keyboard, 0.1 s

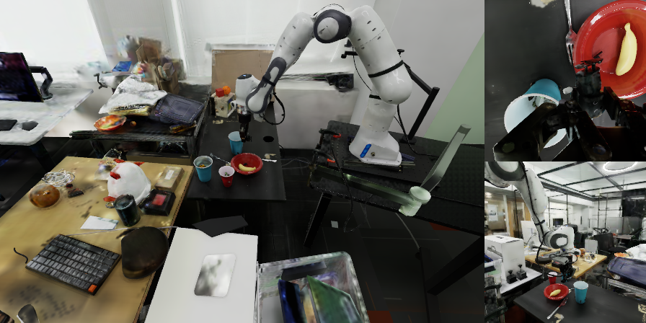R 13 768 1108, 1 100 -1, -20 -1 -98, 31. Camera 926, 0 64 76, 100 0 0

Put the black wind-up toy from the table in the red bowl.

> d1 f10 s10 e1 x31
